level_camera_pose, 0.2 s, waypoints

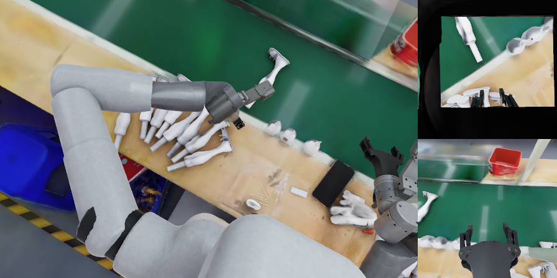R 473 758 139, 31 58 75, 93 -1 -37, 72. L 87 870 248, 22 97 14, 53 0 -85, 38. Camera 962, 0 98 20, 100 0 0
R618690285531558575593499463072 L522717312522597514553500415038

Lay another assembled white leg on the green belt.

L516718304522597512549500413037
